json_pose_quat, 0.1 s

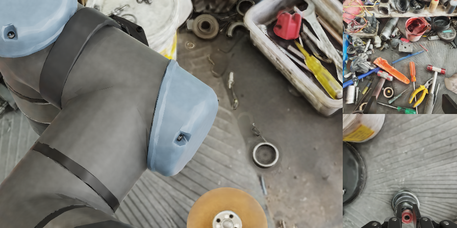R 555 -27 61, -1 0 -100, -93 -37 1, 18. L 372 359 427, 49 -1 -87, 0 -100 1, 88. Camera 283 -62 771, 37 -10 -92, -28 -96 -1
{"right": {"position": [0.555, -0.027, 0.061], "rotation": [0.002, 0.829, -0.559, -0.003], "gripper": 0.018}, "left": {"position": [0.372, 0.359, 0.427], "rotation": [0.006, 0.968, 0.003, 0.252], "gripper": 0.088}}

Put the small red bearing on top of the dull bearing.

{"right": {"gripper": 0.004}}
